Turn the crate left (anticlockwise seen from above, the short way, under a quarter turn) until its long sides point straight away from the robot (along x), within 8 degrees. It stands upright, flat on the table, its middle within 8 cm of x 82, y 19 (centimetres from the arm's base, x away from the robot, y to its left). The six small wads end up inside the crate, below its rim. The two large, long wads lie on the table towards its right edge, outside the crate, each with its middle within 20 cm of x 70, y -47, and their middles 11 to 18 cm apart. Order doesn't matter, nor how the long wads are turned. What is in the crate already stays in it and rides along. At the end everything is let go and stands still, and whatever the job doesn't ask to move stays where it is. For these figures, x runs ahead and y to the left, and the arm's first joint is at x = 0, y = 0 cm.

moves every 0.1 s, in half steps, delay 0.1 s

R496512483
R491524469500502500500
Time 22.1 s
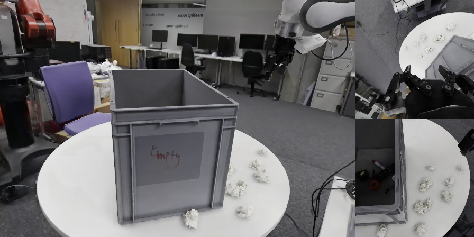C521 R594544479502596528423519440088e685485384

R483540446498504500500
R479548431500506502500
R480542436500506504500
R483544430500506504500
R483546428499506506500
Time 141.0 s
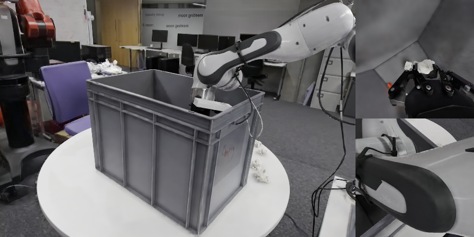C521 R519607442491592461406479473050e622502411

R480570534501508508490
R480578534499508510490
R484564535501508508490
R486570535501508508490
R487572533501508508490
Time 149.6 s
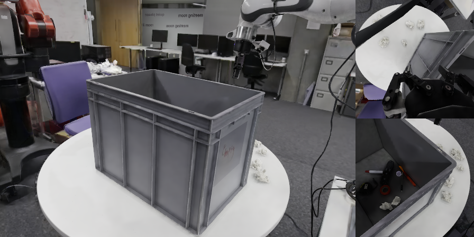C521 R564555514485597483485481403088e644495429

R498572520502476518500
R498580522502476518500
R496566516500480516500
R495570514500480516500
R493574513502478516500
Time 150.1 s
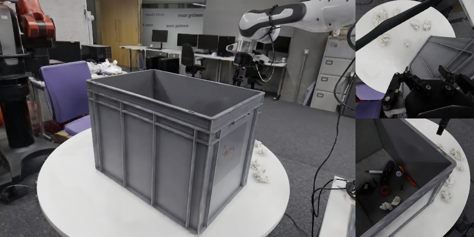C521 R568570519485597482496482402088e643496431

R492584515502476518500
R491568511500480516500
R493572511500480516500
R491574513502480516500
R490584515502478518500
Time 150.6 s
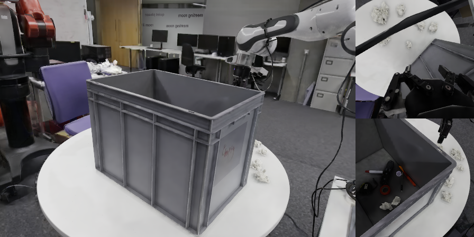C521 R570584522485597482505482402088e641498434

R489568511502482516500
R491574511502482516500
R489576511502482516500
R491586511504480517500
R489568509502484516500
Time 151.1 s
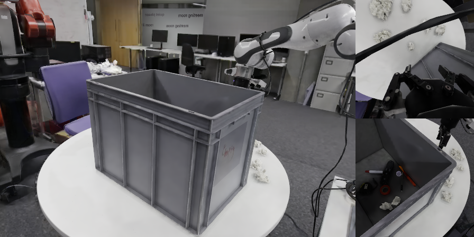C521 R571599525485597482514484402088e639501437

R491574509502484516500
R489576511502482516500
R491586511504480517500
R489570509502484516500
R489574509502484516500
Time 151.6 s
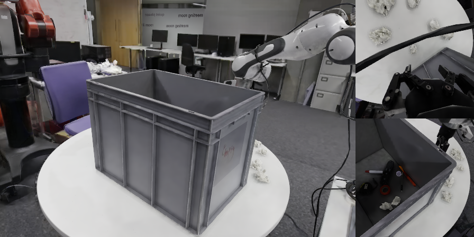C521 R572614527485597482523485404088e636506441

R489576511504484517500
R491584513504482517500
R491568509505486515500
R491568509505486515500
R489564509505486515500
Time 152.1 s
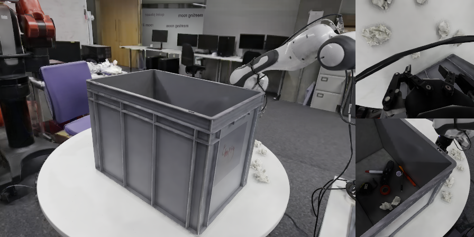C521 R573627528484597482530487405088e634511445

R487560509504486517500
R489554507503488514500
R489540507503490514500
R487530507503492514500
R483522508503492514500
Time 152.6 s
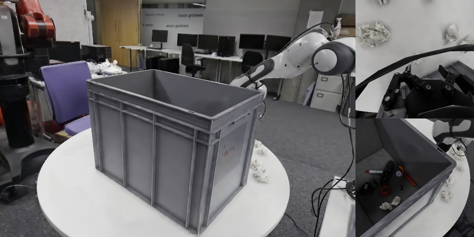C521 R574639529484597482536488407088e632516449

R483520508503492514500
R483518508503492514500
R483518508503494514500
R483518510503494514500
R483518510503494514500
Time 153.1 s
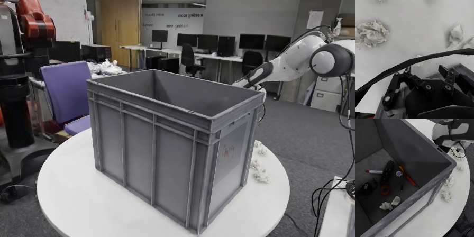C521 R575643529484597482538489408088e632517450

R483514508503494514500
R481508508503496512500
R481502508503496512500
R481498508503496512500
R481498508503496512500
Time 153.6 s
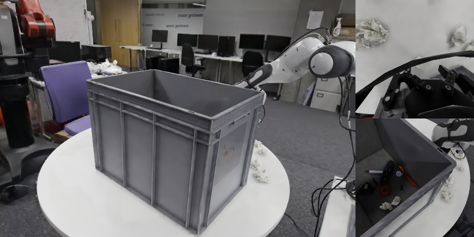C521 R575645529484597482539490408088e632518451

R481498508501496512500
R485498507501496510500
R491500505501498508500
R496502504
hold
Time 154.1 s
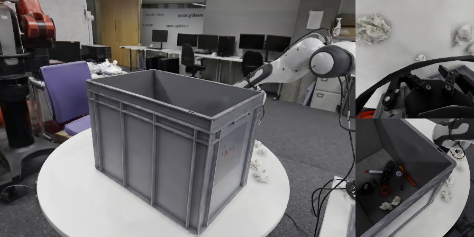C521 R573645530479596483541493409088e633519452

hold
hold
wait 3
R494518499
R488538501
R484552498
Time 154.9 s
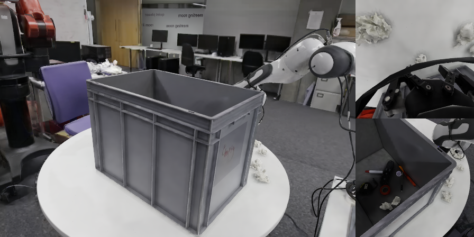C521 R572646530478596483541493409088e633519453

R484556498
R484552498
R486540501
R488528503
R490520503
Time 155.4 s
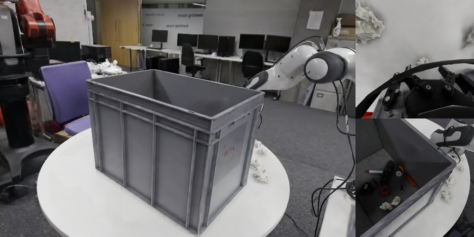C521 R570655529479596483541493409088e630524454

R492516503
R492516503
R492518503
R492520501
R492514503500500502460
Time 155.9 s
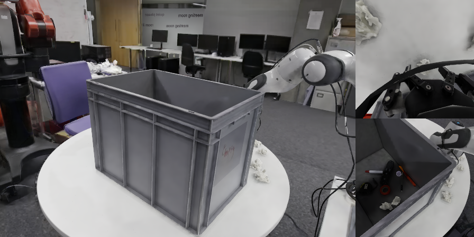C521 R570658528479596483541493409088e630526455

R494510503500500502460
R495504506500500502460
R497500506500500500460
R497498506500500500460
R498500502500500500460
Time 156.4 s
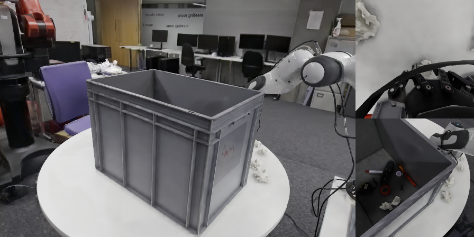C521 R569660528478596483541493409054e629527456

R500502500498500500460
R500504498498500500461
R500504498498500500461
R500504498498500500461
R500504498
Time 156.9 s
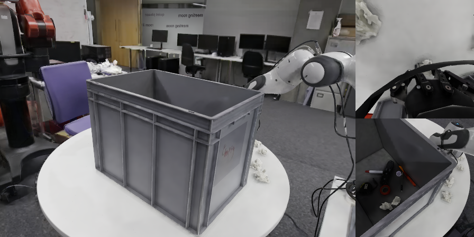C521 R569660529478596483540494409039e629527456

R502504498
R502504498
R502504498
R502504498
R502504498
R502504498
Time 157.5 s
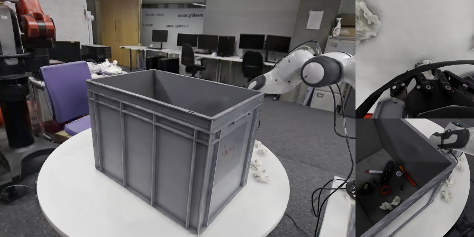C521 R569660529478596483541493409039e630527456

R502504498
R502504498
R502504498
R502504498
R502504498
R502474498
R504446498
R506402497498502496490
R511362495499502494490
R515326491499504492490
R517358490501504492490
R522356482501506490490
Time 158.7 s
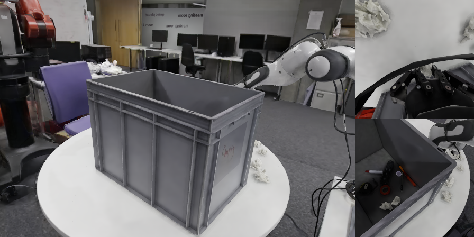C521 R567645530477596481541492409039e632521453

R525358472501506488490
R528344467499506486490
R524328462499506486490
R524320460501506486490
R520318458501508488490
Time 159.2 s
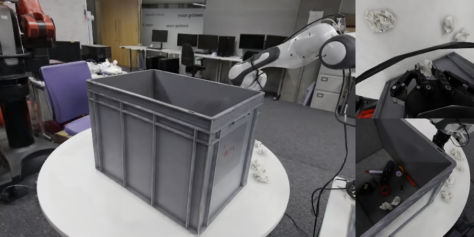C521 R567619528480596480540490409039e637510447

R518322458503508488490
R516326457503508486490
R514328459503508486490
R510330457503508486490
R508332457503510486490
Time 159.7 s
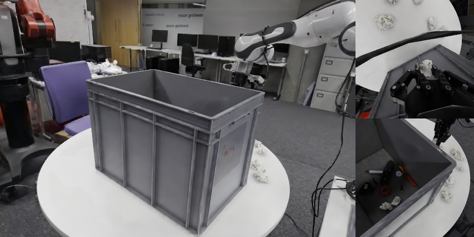C521 R567588522483596480538488408039e643500437

R505334452503510486490
R501336450503510486490
R496342441503510486490
R490346437506510484490
R480358424506510484490
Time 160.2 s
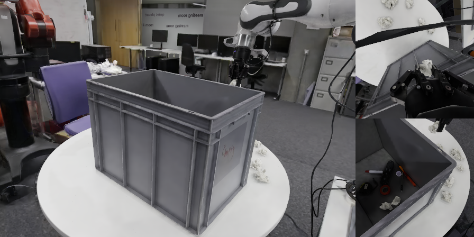C521 R565559513487597480536485408039e645495431

R469368412506510484490
R463402410504510484490
R461432414504510484490
R462456420504510484490
R476472443505510486490
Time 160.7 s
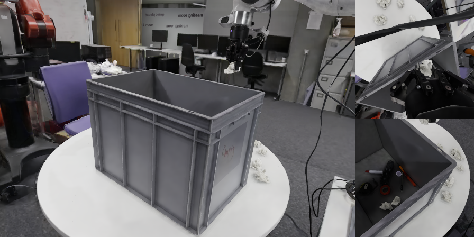C521 R557541498492597479533483407038e644494427

R475488445505508488490
R474502443503508488490
R467512432503510486490
R476512443503508488490
R476524443503508488490
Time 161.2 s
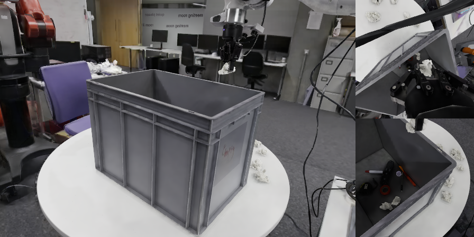C521 R549540484497598478531480407038e641494425

R478534443503508488490
R476544439503510488490
R481538452505508490490
R479544454505508492490
R476550455505508492490
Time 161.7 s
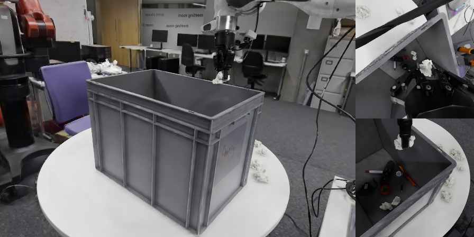C521 R543546474502597475529476408038e638495423

R475560451505510492490
R480550460507508493490
R480556458505508494490
R482560458505508494490
R480568456505508494490
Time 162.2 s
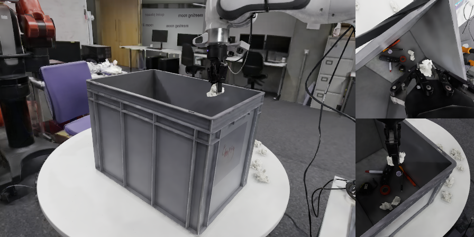C521 R537558464505596473528473408038e636496422

R486556464505508494490
R486560462502508496490
R486564462502510496490
R484572460502510496490
R488558465502510498490
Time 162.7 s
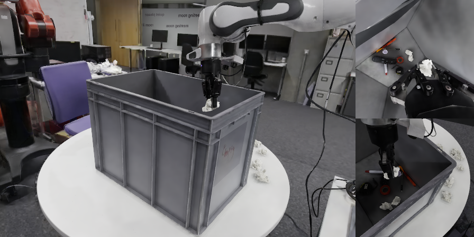C521 R533570458508595471526470408038e633497421

R488564465500508498490
R490568465498510500490
R490576463496510500490
R493562467498510500490
R495568469496510500490
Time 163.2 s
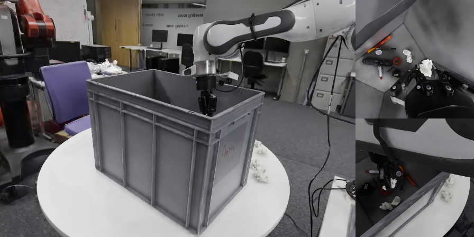C521 R531583453510595469525468409038e630499421

R495570469496510500490
R497580470496510502490
R498566476498508502490
R500570478496508502490
R502572478496508502490
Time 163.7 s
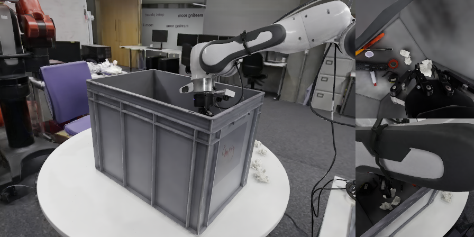C521 R529599448510593464522463410038e627502423

R504580478494506503490
R506566483496504504490
R508570485494504503490
R507572487493506505490
R510580485493506505490
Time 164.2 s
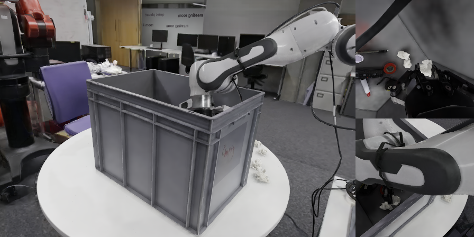C521 R529614445509591459519458411038e623506425

R509566489495504506490
R511568487494504503490
R511572487493504505490
R511574487493504505490
R511560491495504506490
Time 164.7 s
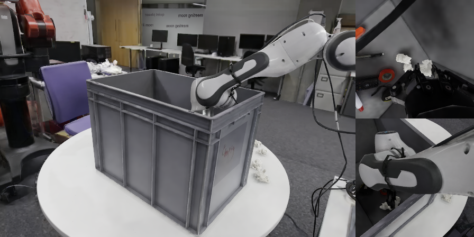C521 R530627444507589455518454413038e620510428

R511552491496504504490
R509542493498504504490
R507534493
R507530493500504504490
R507524493
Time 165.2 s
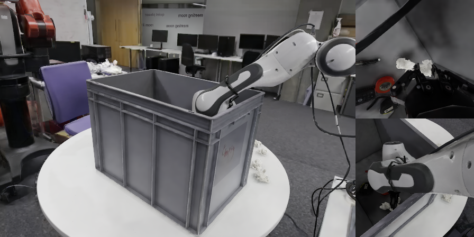C521 R531639443506587451517450415038e618515431

R507514495
R509512495500502504490
R509510495
R509512495
R508514497
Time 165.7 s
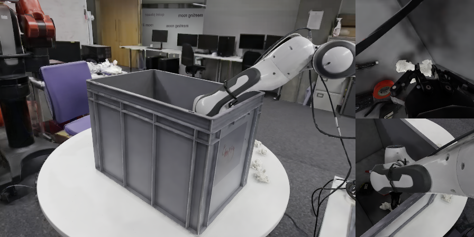C521 R532643442505586449516449416038e617517433

R507512495
R507506495
R506500497
R506496497
R506494499
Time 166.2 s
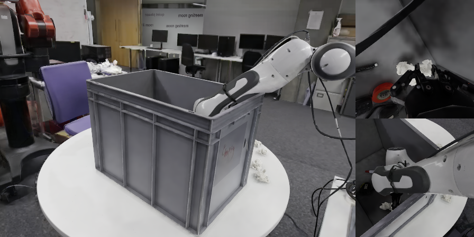C521 R532646442505586449516449416038e616518433

R506494499
R506492497
R508490497
R506488497
R506490499
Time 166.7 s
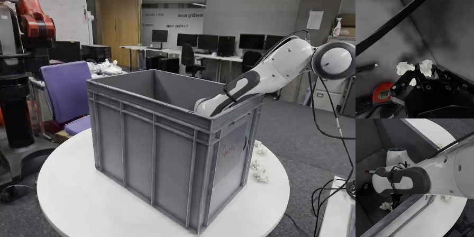C521 R532646442503586449516449415038e616518433

R504494498
hold
hold
R498504500
R498504502
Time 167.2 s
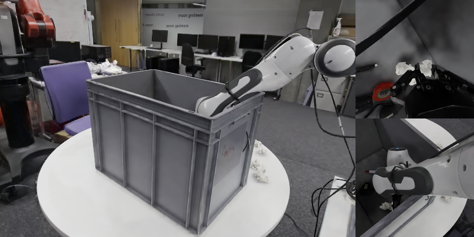C521 R533645441503586450517450415038e617516432

R496502502
R496502502
R496502502
R496502502
R496502502
R496502502
R496502502
R496502502
R496502502
R496502502
R498504502
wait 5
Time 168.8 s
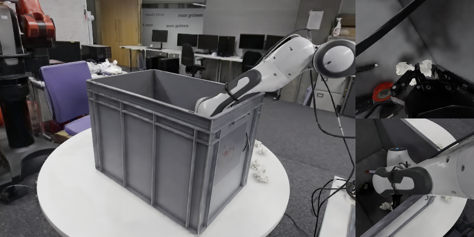C521 R533645441503586450516450415038e617517432

hold
R500498500498500500520
R502498500498500500520
R502498498498500500520
R502498498498500500513
hold
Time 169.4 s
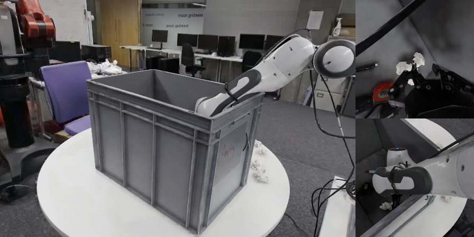C521 R532645441503586450517450415056e617517433

hold
hold
hold
hold
hold
hold
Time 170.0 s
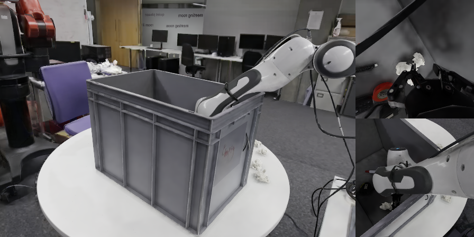C521 R533645441503586449516449415058e617517433

hold
R496476502502504496500
R494454501505506492500
R489420505505512486500
R487390507508518481500
R491362513512522477530
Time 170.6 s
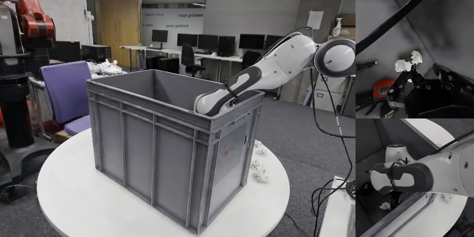C521 R531640441503585448513448416058e618515432

R494348517515526473530
R504340521517528472527
R512340521519530472517
R520342524519532472507
R525346527519534472500
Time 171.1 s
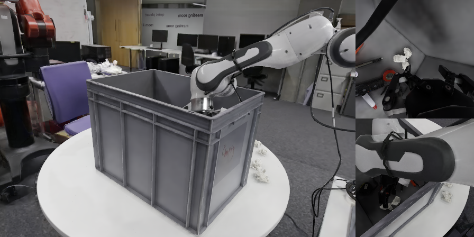C521 R528611443506586450494450414088e624507428

R533348532519536474500
R537350534521536476500
R544352539521538476500
R548354539520538478500
R554358544518540478500
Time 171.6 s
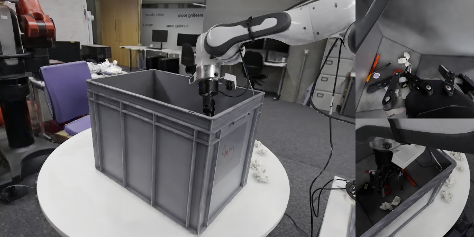C521 R533582448507588454472457414088e631499423

R557360548518542480500
R565366557516544480500
R572370564516544480500
R581378573516546482500
R584386579516548482500
